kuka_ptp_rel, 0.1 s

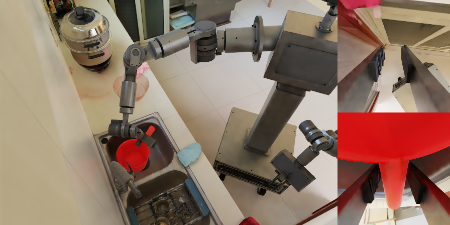R joints 4 36 -43 -57 110 86 27, 508 -661 15, -41 -8 -91, -15 -98 16, 35. L joints 43 109 -52 -76 -3 106 -24, 552 27 100, 34 -25 -91, -57 -82 1, 24. Torso joints 35. Base. Camera 1121 -267 1228, -55 -23 -80, -38 93 0

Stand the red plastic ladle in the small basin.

R: PTP_REL {A1 -4.54, A2 0.70, A3 0.57, A4 2.38, A5 0.71, A6 -3.01, A7 -1.27}
R: GRIP(0.0)
L: GRIP(23.9)
